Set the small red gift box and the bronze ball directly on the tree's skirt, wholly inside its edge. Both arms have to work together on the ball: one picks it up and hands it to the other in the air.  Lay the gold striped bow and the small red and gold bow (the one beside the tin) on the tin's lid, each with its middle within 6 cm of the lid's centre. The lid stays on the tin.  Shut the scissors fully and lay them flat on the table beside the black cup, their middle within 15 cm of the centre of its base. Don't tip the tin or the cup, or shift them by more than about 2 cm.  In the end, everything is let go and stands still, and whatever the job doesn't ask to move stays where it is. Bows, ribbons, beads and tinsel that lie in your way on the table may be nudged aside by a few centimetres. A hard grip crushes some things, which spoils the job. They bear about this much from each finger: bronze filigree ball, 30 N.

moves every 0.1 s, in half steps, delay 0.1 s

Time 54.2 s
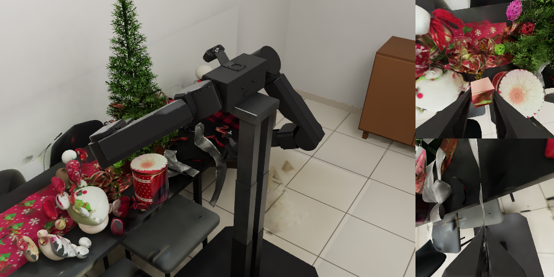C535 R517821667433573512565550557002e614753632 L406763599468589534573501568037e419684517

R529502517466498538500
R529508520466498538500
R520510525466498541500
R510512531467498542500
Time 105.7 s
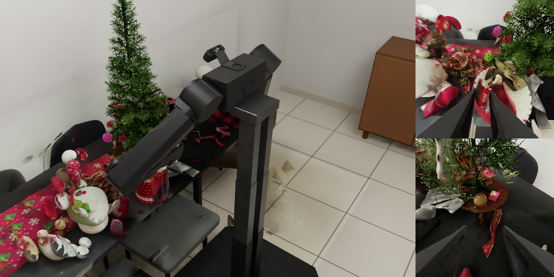C535 R463805717423550460454500589067e562741720 L432773603431553549557500582024e423725530

hold
hold
hold
hold
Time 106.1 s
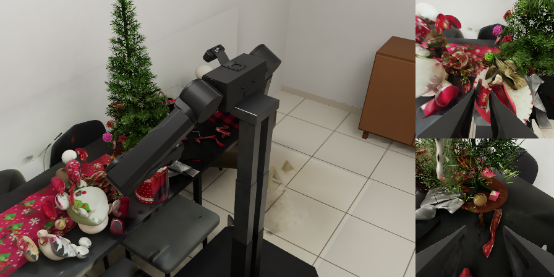C535 R463805717423550460454500589067e562741720 L432774603431553549557500582024e423725530

hold
R514498499502504496500 L500506500
R527496496502506493500 L500510500
R563492485503508487500 L499508498
R586486479503512482500 L502504499
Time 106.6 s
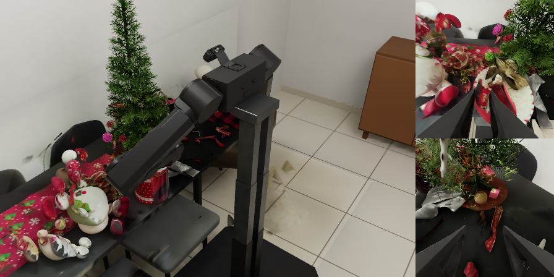C535 R467804717424554464459502591067e568740719 L431775603431553549557500582024e423725530

R616478465505514478500 L503502500500500500514
R624472459505516475500 L503502500500500500508
R627474444505514475500 L503504500500500500519
R621476440504516476500 L503504500500500500514
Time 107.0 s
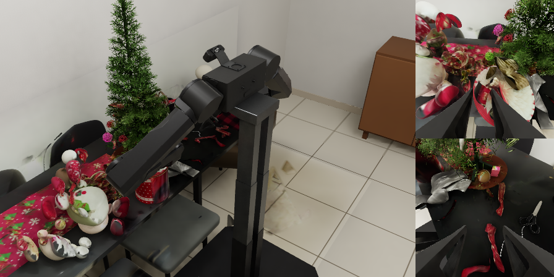C535 R491803714432570478475505597067e591734717 L431775603431553549557500582036e423725530

R621484430503516475500 L507488497501502502509
R623492429501514473500e581444473 L512474493504504505500
R619496424500516474500e570450472 L526446481506508508500
R616502427503520475500 L538422474509512508500
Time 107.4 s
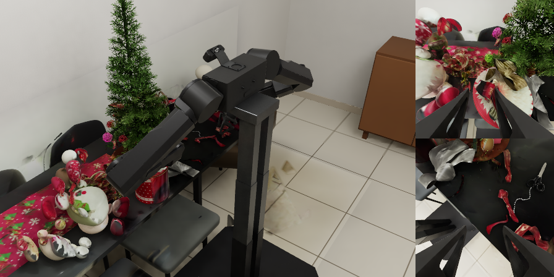C535 R518802704445583491492505600067e610722712 L432772603429550550558501581047e423725530

R617506426503516472500 L534434475507510505500e496474480
R617512426502518470500 L525452483504506502500
R608538433500520469500 L513476494
R601564434498520468500 L486468514510502510500
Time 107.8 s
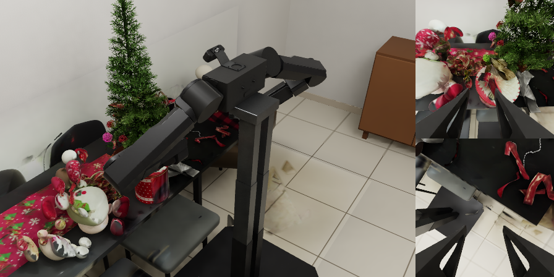C535 R543805693465594503509500600067e619715707 L439763598431547555562501578047e422721529

R575600447497512477500 L500496497
R566634444493504482500 L499496496
R551654477498504481500 L499496496
R526656497500504484500 L498496494
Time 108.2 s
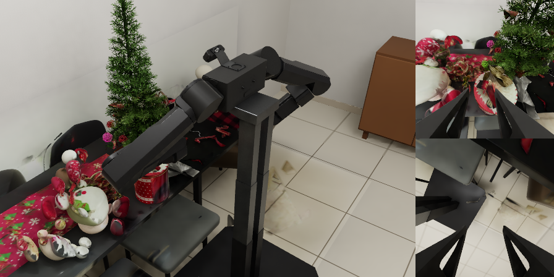C535 R557823682479598503515500599067e621724698 L438761599430544557563500578047e420720530

R512654506501502486500 L499494498
R520656499500502484500 L499496498
R520642496500502484500e443588456
R520628496500502484500e442580460
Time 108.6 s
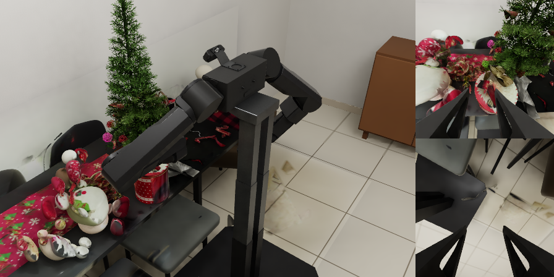C535 R559851682486599502515500599067e613742691 L438760599430544556563500578047e420720529

R513590497500504490500
R511560504501500492500
R506532501
R499518498
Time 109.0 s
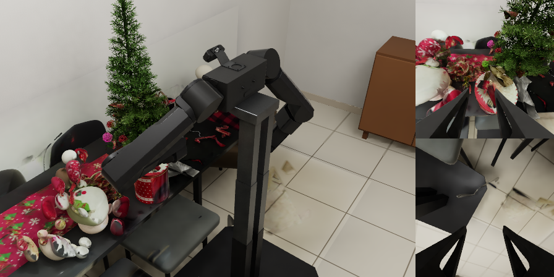C535 R562865682491600502517499599067e606751686 L438760599430544557563500578047e420720529

R491510492
R488510492
R488510492
R488510492
R491506495
